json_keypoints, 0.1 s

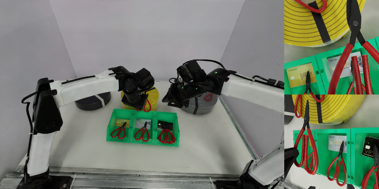R 291 -101 227, 37 51 -78, -8 -81 -58, 30. L 316 38 177, 43 -10 -90, -33 -94 -5, 8. Camera -170 7 662, 76 1 -65, 2 -100 1
{"right": {"points": [247.0, -163.0, 320.5, 292.9, -81.0, 241.8, 288.8, -121.7, 213.0]}, "left": {"points": [264.8, 50.7, 284.5, 311.5, 25.1, 176.0, 321.0, 51.8, 177.5]}}

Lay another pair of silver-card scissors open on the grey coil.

{"right": {"points": [242.5, -152.0, 323.6, 284.3, -62.0, 251.5, 282.3, -101.1, 219.4]}, "left": {"points": [264.5, 50.8, 286.1, 313.2, 29.0, 178.2, 319.7, 47.8, 179.2]}}
